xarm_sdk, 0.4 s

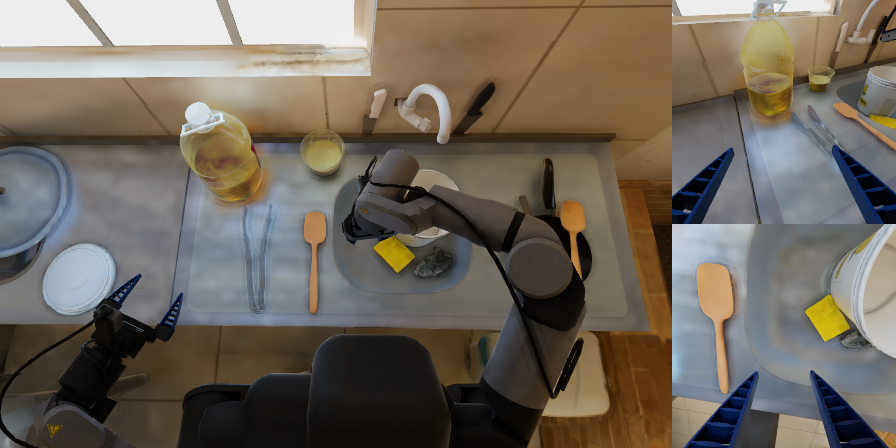R 374 -45 118, -5 9 -100, 14 -99 -9, 57. L 245 412 182, 89 -36 -27, -38 -93 -1, 101. Camera 137 2 999, 30 3 -95, 1 -100 -3
right.set_servo_cartesian([373.8, -44.7, 118.1, -174.8, 1.9, 8.3])
right.set_gripper_position(478)
left.set_servo_cartesian([245.3, 412.3, 182.3, -177.7, -74.6, -24.3])
left.set_gripper_position(850)

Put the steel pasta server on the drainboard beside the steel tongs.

right.set_servo_cartesian([389.2, -170.9, 129.0, -185.5, 3.9, 8.7])
right.set_gripper_position(400)
